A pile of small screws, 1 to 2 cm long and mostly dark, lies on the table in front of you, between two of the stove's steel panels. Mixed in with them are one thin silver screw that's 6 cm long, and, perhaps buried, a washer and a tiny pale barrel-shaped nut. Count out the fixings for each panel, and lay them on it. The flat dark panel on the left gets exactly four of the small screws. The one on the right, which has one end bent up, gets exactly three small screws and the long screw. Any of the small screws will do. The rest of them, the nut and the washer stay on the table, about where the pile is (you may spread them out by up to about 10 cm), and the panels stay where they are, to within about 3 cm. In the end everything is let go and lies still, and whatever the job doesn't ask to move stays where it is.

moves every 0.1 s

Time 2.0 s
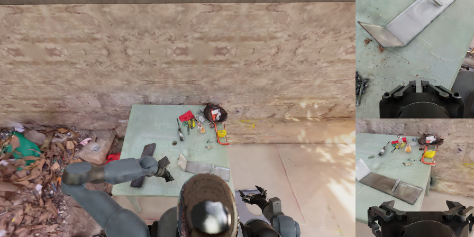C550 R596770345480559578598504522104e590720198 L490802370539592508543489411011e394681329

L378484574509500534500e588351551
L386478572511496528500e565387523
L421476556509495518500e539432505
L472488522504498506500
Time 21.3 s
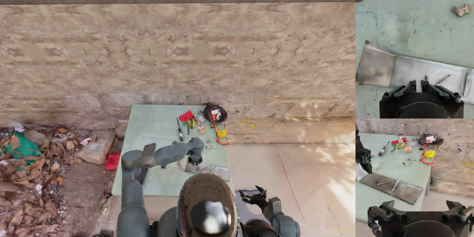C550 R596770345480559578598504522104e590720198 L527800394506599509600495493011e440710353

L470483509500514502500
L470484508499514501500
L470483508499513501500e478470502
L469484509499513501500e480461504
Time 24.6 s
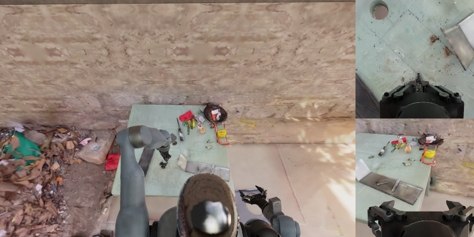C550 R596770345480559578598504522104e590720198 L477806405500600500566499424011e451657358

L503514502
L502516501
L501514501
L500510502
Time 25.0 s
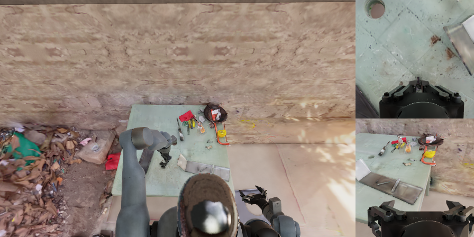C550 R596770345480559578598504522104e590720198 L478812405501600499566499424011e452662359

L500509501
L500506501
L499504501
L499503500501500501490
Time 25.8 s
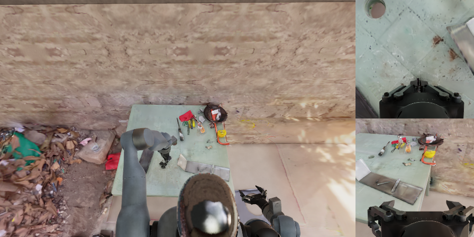C550 R596770345480559578598504522104e590720198 L478813406500600500566500425006e453663360

L500499498
L500496498
L503485498503508499495
L505475499506516497495
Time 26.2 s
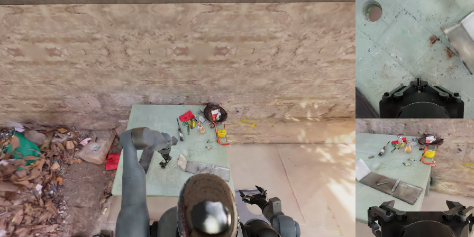C550 R596770345480559578598504522104e590720198 L479810406501600503559502419006e452660359

L512460497507518496495e482463488
L516453493507517497495e479460485
L517468494504510497495
L509488495501503499495
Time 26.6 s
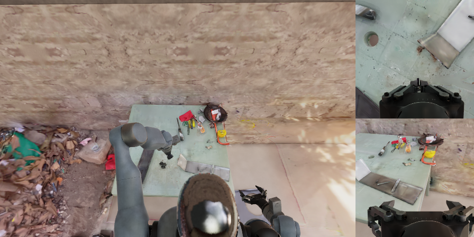C550 R596770345480559578598504522104e590720198 L484797405506599511543507410006e447648355

L499500497
hold
hold
hold
L510493497500501500495
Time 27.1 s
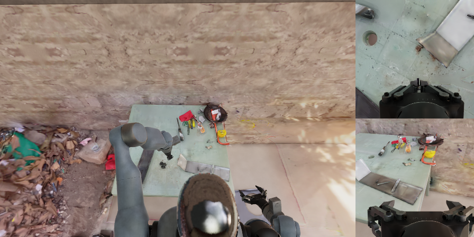C550 R596770345480559578598504522104e590720198 L484797404505599510543507410006e447648355

L522486495
L531483494500503499495
L531484493500503500495
L530488492500503500495e507497499
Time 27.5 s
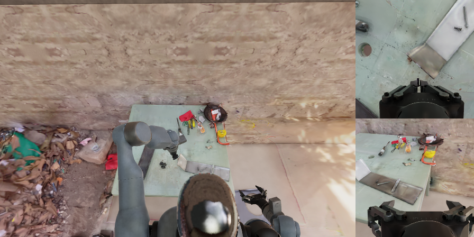C550 R596770345480559578598504522104e590720198 L494792402506599510541507409006e452645354

L534489492501503500495e507499500
L532499492
L532509490500503500495
L529517491500503500495
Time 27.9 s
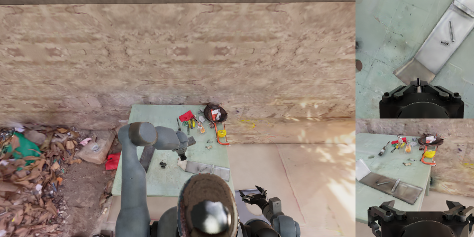C550 R596770345480559578598504522104e590720198 L507792399506599511537508408006e457647355

L527519494500502500495
L525521494500502500495e511525508
L525522495500502500495e509527508
L525524494500502500495
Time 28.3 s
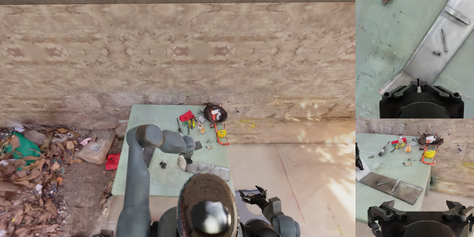C550 R596770345480559578598504522104e590720198 L517801396505599510535508407006e462656358

L525523495500503500495
L524522495
L522520497501502499495e508526504
L513512499e501518503
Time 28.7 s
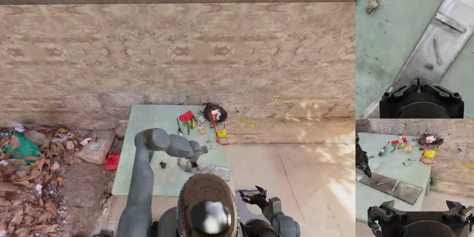C550 R596770345480559578598504522104e590720198 L525809394506599510531508405006e467665360

L509508498
L508507501
L507506500500500500514
L504503499500500500513
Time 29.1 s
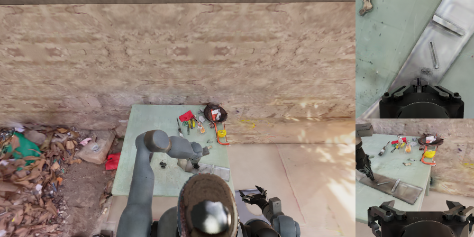C550 R596770345480559578598504522104e590720198 L527811394506599511532508405011e467669361

L502496502500500500510
L502493500
L500481501
L498471501
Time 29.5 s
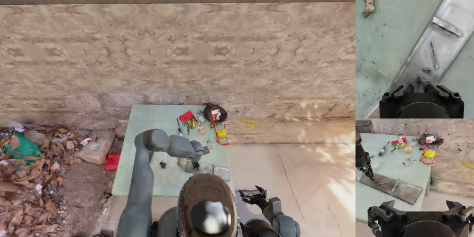C550 R596770345480559578598504522104e590720198 L527807394506599510531508405017e467666360

L498479501
L500492499
L501500497
hold
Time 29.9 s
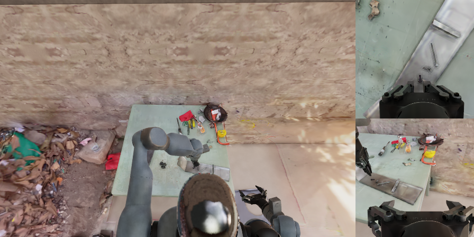C550 R596770345480559578598504522104e590720198 L527803394506599511531508405017e465662360

L488493501500501500500
L476487503499502501500
L468482505499502501500
L469482504499502501500
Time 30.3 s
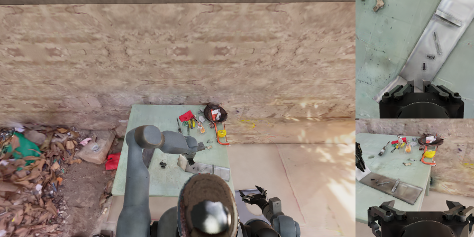C550 R596770345480559578598504522104e590720198 L517798395505599509529507405017e459657359

L469483503498503501492
L469483503498503501492
L468484504499502501494
L467485504499502501500e489478491
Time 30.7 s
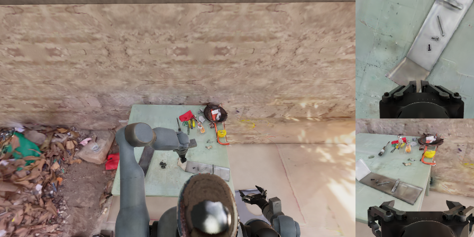C550 R596770345480559578598504522104e590720198 L505792396504600506526504403010e452650356

L466491503499502501500e491482492
L464495505499502502500
L465505503498502502500
L468512504499502501500
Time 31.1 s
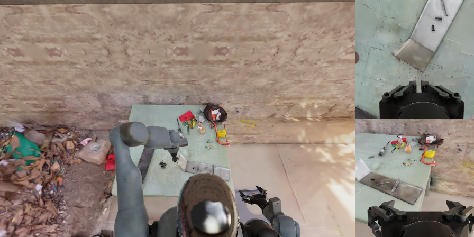C550 R596770345480559578598504522104e590720198 L491791396503600504522503403010e448646354

L469517504499502501500
L469521503498502501500
L482513503
L484511503500501501500
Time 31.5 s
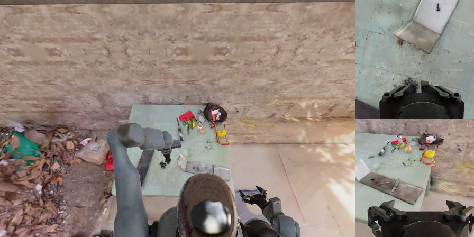C550 R596770345480559578598504522104e590720198 L481798397502600502520502402010e444649355

L485512503
L480514501499501501500
L488509501
L492506503
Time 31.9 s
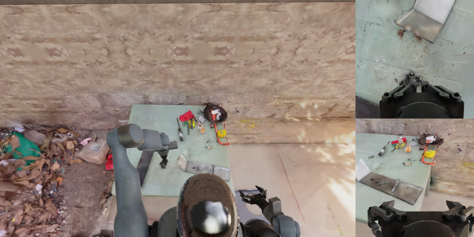C550 R596770345480559578598504522104e590720198 L476802397501600501518501402010e443652355

L491506503499501500500
L489507502
L492506503
L494505501
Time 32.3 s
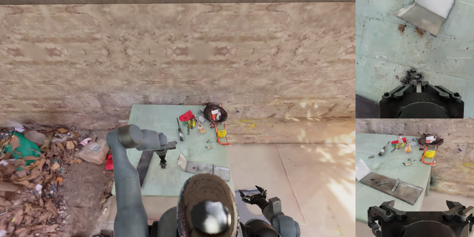C550 R596770345480559578598504522104e590720198 L473804398501600500518500402010e442653356

L494505501
L493505501500501500500
L493504501
L495503501
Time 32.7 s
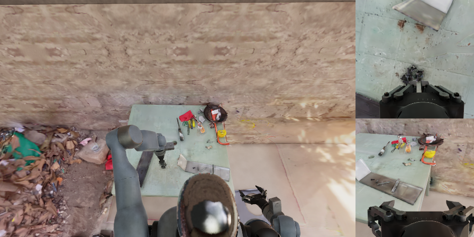C550 R596770345480559578598504522104e590720198 L470805398501600500517500401010e442654356

L498502501
L499502501
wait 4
L501504500
L503507500
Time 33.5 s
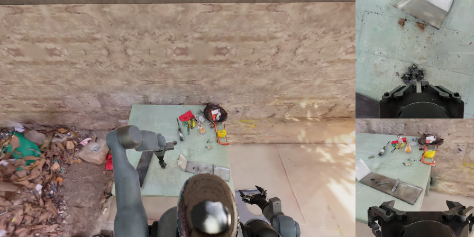C550 R596770345480559578598504522104e590720198 L470807398500600500517500401010e442655356

L503510500
L503511501
L503510501
L503509501
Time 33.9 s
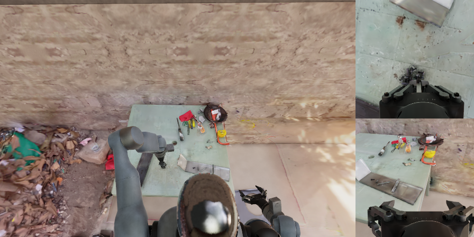C550 R596770345480559578598504522104e590720198 L470811398500600500517500401010e442659357

L503506501
L502504501e496507501
L503501501500500500491e496505500
L501500501500500500491
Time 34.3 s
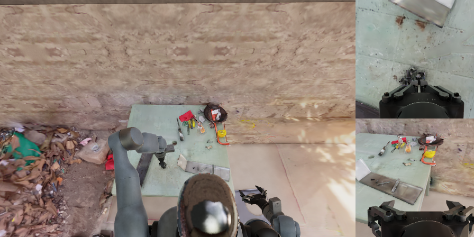C550 R596770345480559578598504522104e590720198 L470812398500600500517500401005e442661357

L502500501500500500495
hold
hold
L501496500
L500493500
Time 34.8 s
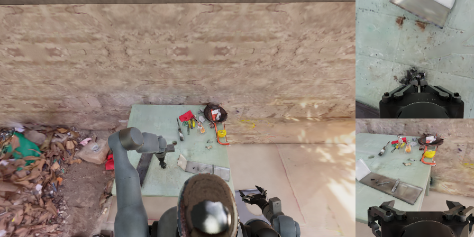C550 R596770345480559578598504522104e590720198 L471812398500600500517500401005e441660357

L503483500501492499496
L506475500502484498496
L514462500502481498496
L520454498502481497496
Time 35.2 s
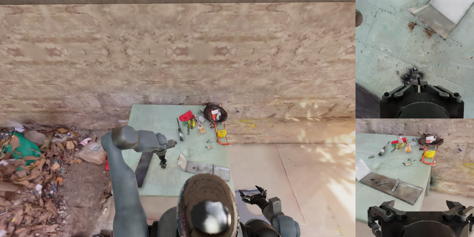C550 R596770345480559578598504522104e590720198 L474800398502600502539501408005e437654354

L516469500502490498496
L505489498e504489497
L499500497e507496500
hold
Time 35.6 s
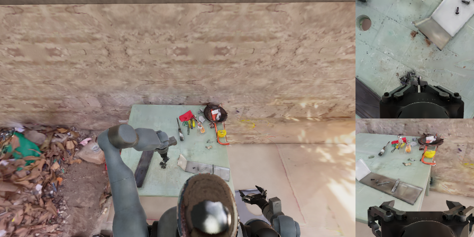C550 R596770345480559578598504522104e590720198 L477795398503600503544502410005e436649353

hold
hold
L512496500500495499496
L525493498500491499496
L534491497501490499496e522492502
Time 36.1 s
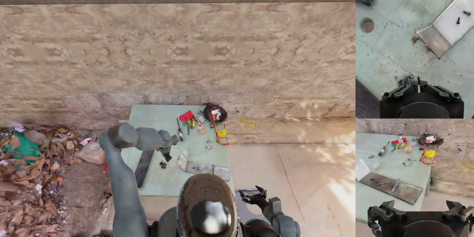C550 R596770345480559578598504522104e590720198 L483793398504600504552501415005e438649353

L534492496501490499496e527490502
L531492497501490499496
L531492498501489499496
L533495497501489499496
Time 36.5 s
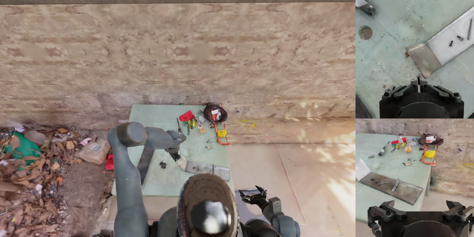C550 R596770345480559578598504522104e590720198 L496790397504600506566502425005e447647354

L533498497501490499496e522500503
L530509497500490499496e521509505
L527517498501489499496
L524524498501489498496
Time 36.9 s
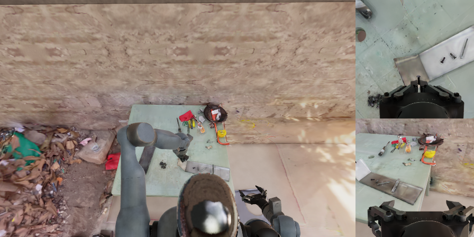C550 R596770345480559578598504522104e590720198 L508794397505600508577501436005e454651356

L524525497500489498496
L522526498500489499496e498539511
L523526499501489499496e492545510
L522526497500488498496
